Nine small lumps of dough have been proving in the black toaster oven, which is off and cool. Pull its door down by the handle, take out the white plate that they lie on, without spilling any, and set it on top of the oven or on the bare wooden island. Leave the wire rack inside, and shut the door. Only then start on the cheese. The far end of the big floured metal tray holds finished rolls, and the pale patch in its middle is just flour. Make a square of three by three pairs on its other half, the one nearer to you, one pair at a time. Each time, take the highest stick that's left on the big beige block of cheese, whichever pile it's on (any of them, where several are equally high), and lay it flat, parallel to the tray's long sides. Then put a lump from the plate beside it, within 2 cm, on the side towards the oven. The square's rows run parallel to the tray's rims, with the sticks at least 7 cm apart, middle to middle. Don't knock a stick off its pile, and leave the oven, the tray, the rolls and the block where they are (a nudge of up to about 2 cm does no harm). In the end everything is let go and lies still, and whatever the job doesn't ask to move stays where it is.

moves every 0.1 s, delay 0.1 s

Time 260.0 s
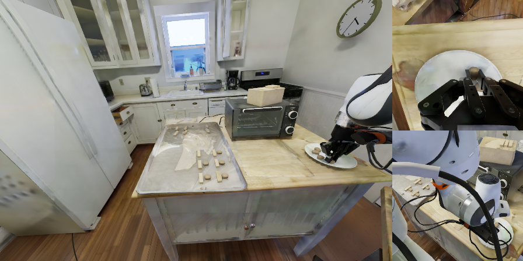C528 R640603350500600500400500501016e639443287

R500499499500500500484
R500499499500500500484
R500499499500500500484
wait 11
R499479499
R498457500
R484453504500496500490
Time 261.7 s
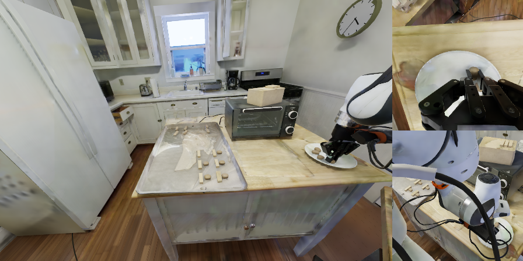C528 R640601349500600498400500501015e639442283

R471455508502492500490
R463467508502489500490
R457482508501487499490
R455492509500486500490
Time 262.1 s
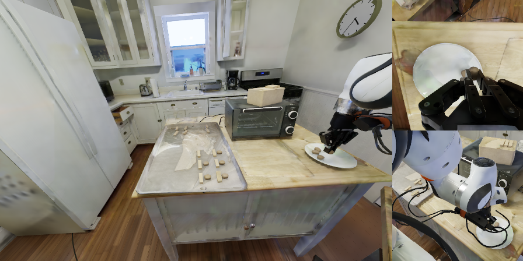C528 R632590351500600500400500492015e639440271

R454498511499485500490
R453500513499485500490
R452502515498483500490
R452504515498483500490
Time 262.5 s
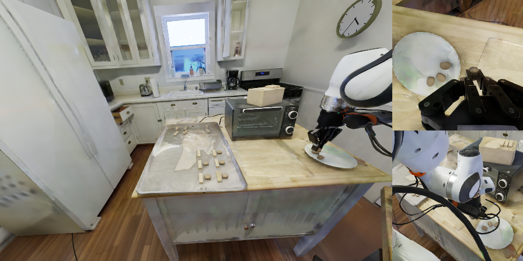C528 R619587352501600502403501478015e637440270

R451506516498482500490
R451507517498482500490
R451507517498483500490
R450507517497483500490
